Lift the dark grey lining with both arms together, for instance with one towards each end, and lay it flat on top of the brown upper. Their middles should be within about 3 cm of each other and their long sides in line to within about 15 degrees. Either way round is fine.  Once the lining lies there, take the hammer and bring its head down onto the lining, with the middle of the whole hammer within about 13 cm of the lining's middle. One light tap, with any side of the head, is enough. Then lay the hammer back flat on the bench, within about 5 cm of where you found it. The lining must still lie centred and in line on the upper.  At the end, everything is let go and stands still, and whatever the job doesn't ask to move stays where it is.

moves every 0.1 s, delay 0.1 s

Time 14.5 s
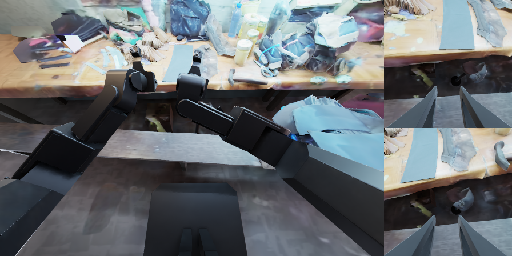C560 R499589353505567574598511484033e558579295 L457589357516567573599489488033e401580268

B521503500
B521503500
B521503500
B521502500
B521502500
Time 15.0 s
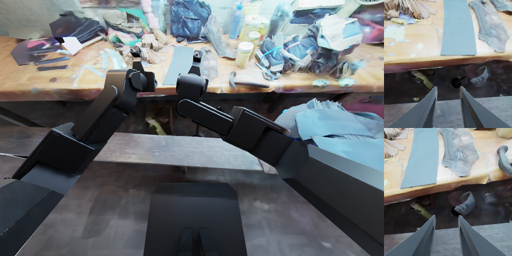C561 R502585353505567574598511484033e561575296 L460585357516567573599489488033e404576269

B521502500
B520503500
B520503500
B520503500
B520503500
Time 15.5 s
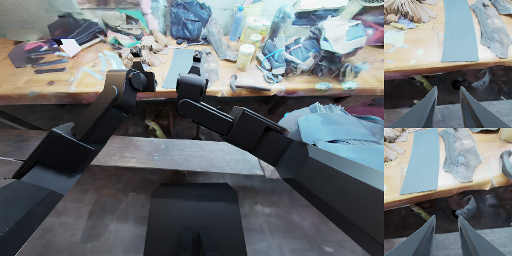C561 R503592354505567574598511484033e562582297 L461591358516567573599489488033e405583269

B521503500
B521502500
B521502500
B521502500
B521503500
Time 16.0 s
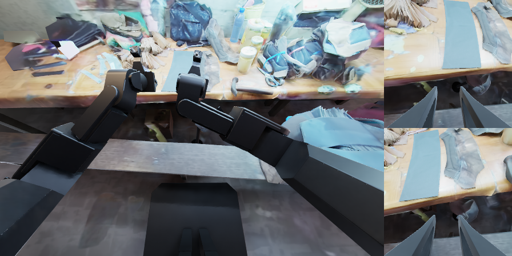C560 R503589351505567574598511484033e562579293 L461589355516567573599489488033e405581266

B521503500
B516503500
B511502500
B506502500
hold
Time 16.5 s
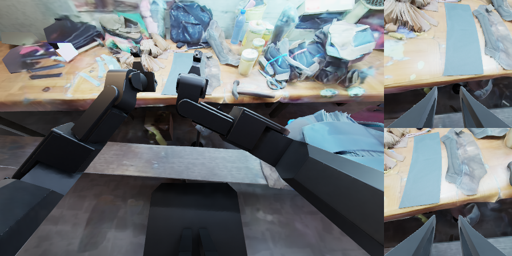C561 R506591350505567574598511483033e564581292 L464590355516567573599489488033e408582266

hold
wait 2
R498509512499500500500 L503508511498501500500
R496518525497500501500 L505517522496501500500
R496524530494502501500 L506523530495500499500
R498518519495502501500 L506515523497500500500
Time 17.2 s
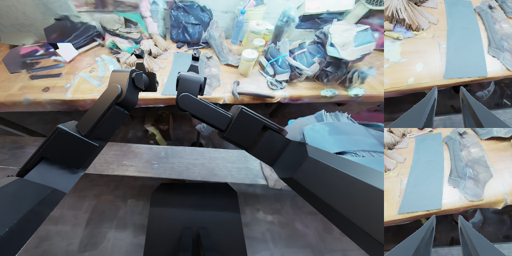C560 R499593360504568573598511484033e556580294 L460594363517569570598489486033e405581271

R498520518495502501500 L505517521496500500500
R496523524495501501500 L507519525496501500500
R495528528494502501500 L509521531495500500500
R498521518495501501500 L506515522496500500500
R501522514495502501500 L504518517496500500500
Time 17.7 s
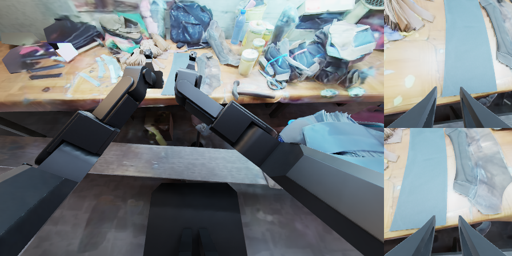C560 R497603371504573568598511483033e550580294 L462602374518573566598488486033e411580278

R500521515 L503521514
R498522514497501500500 L505522514497500500500
R498518511497500501500e493493506 L506518511497501500500
R499514509497501501500e496491507 L504513510
R502506509 L503507508
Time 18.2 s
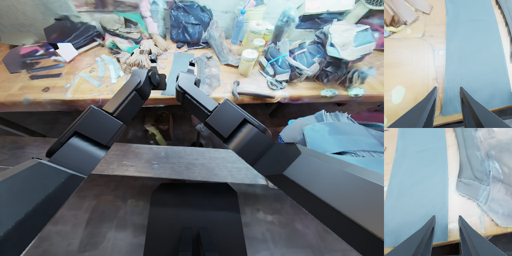C560 R497612377503575566597512481033e546580294 L463612379518575563598489486033e415579282

R499507504 L504507504
R497508500 L505506502
R497508499 L505507501
R498509499 L504508500
R498508499e501497503 L504507499
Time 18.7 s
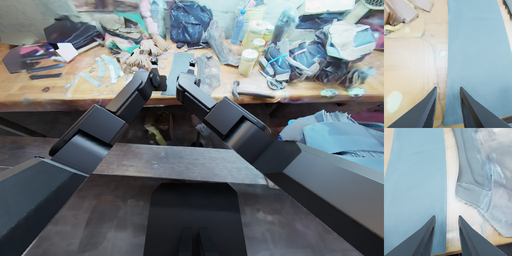C560 R497613378504574567598511482033e545579295 L462614381517575564598489486033e416579282

R498509497e502497503 L505507499
R502507500 L506508499
R503504502 L506507499
R504504501 L505505498
R505505501 L504503498
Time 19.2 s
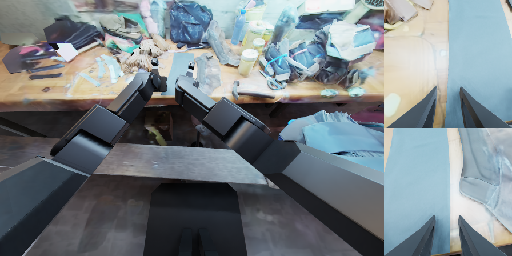C560 R495616377502575566598513482033e545578295 L462616381517575564598489486033e417580283

R506505501 L505503498
R506505501 L505503498
R505505501 L505503498
R504504500 L504503499
R503504500 L502502499
R503504500
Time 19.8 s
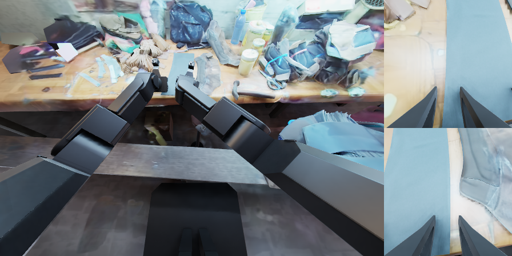C560 R495616378502575566598513482033e545578295 L463616381518575564598488486033e417580283

R503504499
R503503499
R503502500
R502502500
R503502500
R502502500
R502502500
R502502500
R503502500
R502502500
R503502500
R503502500
R502503500500500500495 L500502500499500500495
R502504500500500500495 L500503500499500500495
R502504499499500500493 L500502500500500500493
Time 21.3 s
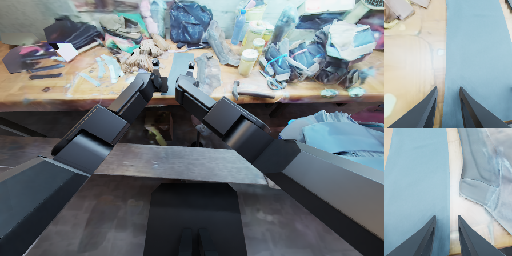C560 R495616378503575566598513482030e545578295 L463616381518575564598488486031e417580283

R502502499500500500493 L501502500500500500493
R501502499500500500493 L501502499499500500493
R500502498499500500493 L501502499499500500493
R500502498499499500493 L501502499500500500493
R499502498500499500493 L502502499500500500493
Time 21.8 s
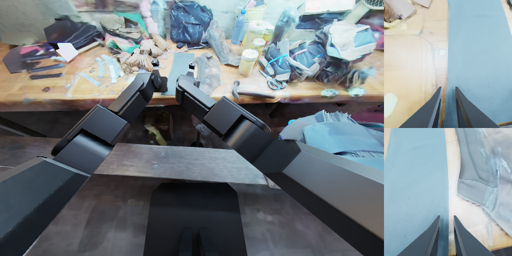C560 R496616378503575566597512481015e545578295 L464616381518575563598488486017e417580283

R500502499500500500494 L500502499500500500493
R500502498500500500495 L500501500500500500494
R500502498500500500495 L499501500499500500495
R500501499500500500495 L499501500500500500495
R500501499500500500495 L500501500500500500495
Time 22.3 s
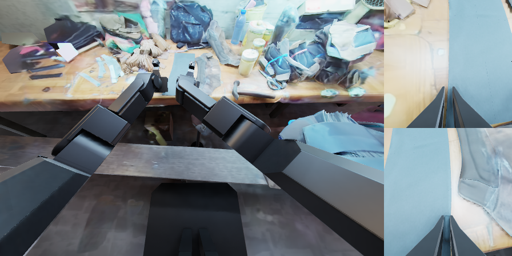C560 R496616378503575566598512481009e545578295 L464616381518575564598488486011e417580283

R500501499500500500495 L500501500500500500495
R499501498500500500506 L500501500500500500495
L500501499500500500495
R499501499 L500501500500500500506
R499501499501499508490 L500501500498500492490
